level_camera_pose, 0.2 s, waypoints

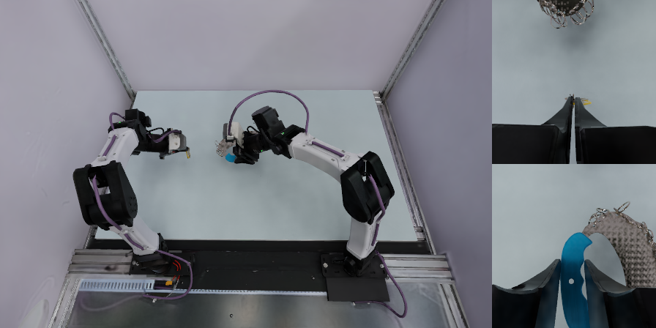R -47 788 497, -81 58 10, 4 -11 99, 27. L -228 793 537, 80 54 26, 4 39 -92, 2. Camera 939, -2 86 51, 100 2 0
R488697374419558510504489599027 L443698384580554526504539408002

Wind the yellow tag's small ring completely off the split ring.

R474695373411544510505489599000 L434698381575559528514527405000
